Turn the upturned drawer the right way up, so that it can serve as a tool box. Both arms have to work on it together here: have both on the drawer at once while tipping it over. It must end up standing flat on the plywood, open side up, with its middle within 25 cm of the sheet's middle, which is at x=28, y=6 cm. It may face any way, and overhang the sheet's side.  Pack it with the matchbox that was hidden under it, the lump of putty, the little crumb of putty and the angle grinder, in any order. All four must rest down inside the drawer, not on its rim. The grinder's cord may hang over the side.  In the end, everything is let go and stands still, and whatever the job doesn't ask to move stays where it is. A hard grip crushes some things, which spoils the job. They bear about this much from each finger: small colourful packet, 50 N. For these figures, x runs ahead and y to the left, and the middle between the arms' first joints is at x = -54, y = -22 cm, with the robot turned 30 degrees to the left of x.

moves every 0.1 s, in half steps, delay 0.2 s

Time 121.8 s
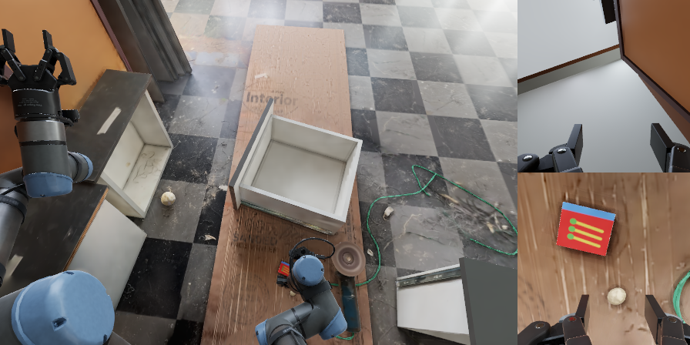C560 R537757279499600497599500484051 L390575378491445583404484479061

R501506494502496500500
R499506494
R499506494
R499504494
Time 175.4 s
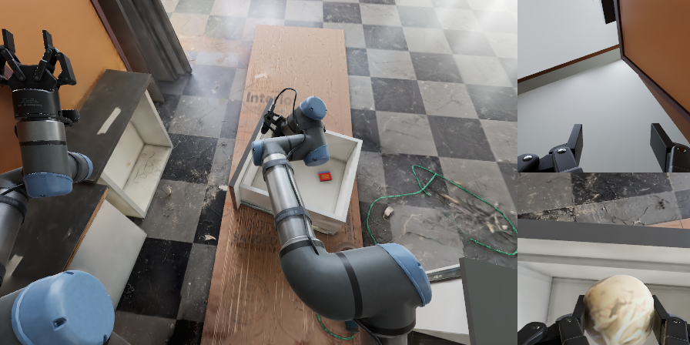C560 R512716398457589513528499596056 L390575378491445583404484479061

R511688466
R508622474
R506556487
R501516496
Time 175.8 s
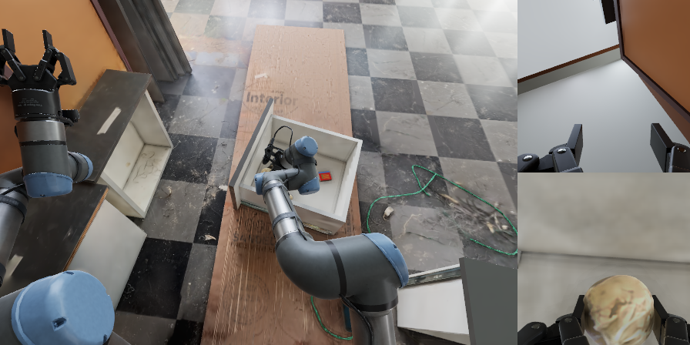C560 R514758393457589513528499596056 L390575378491445583404484479061

R502506498
R502504498
R502504498
hold
hold
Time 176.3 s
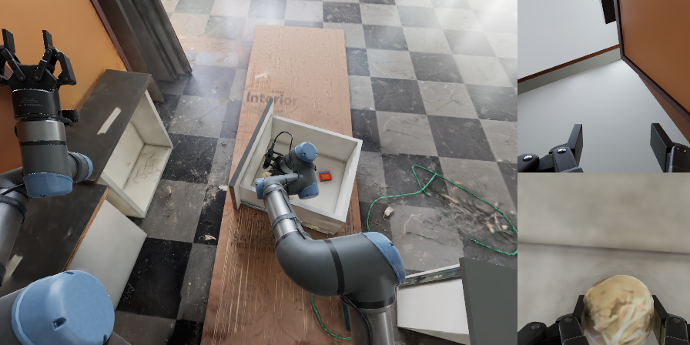C560 R514759393457589513528500596056 L390575378491445583404484479061

hold
R500506500498500500529
R500510500498502500529
R500508500498502500529
R500502502500500500520
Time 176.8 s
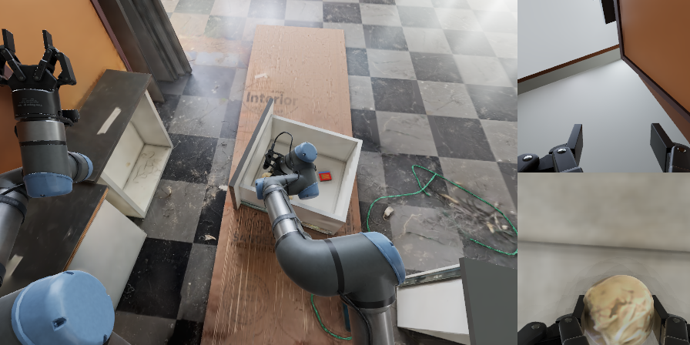C560 R514760392457589513528500596060 L390575378491445583404484479061

R500480500500500500507
R500460500
R500426500500500500505
R500410500
